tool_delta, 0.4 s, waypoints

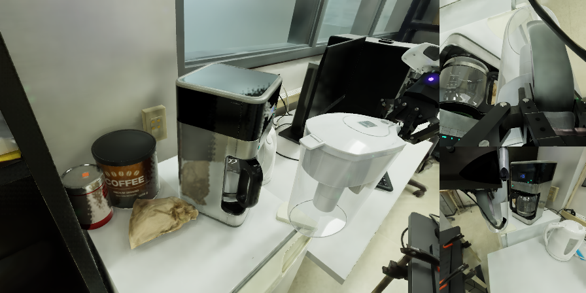R 373 250 431, -53 82 -22, 39 0 -92, 34. Camera 650, 4 55 83, 100 -7 0

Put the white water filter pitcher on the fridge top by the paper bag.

R361533592491500488467
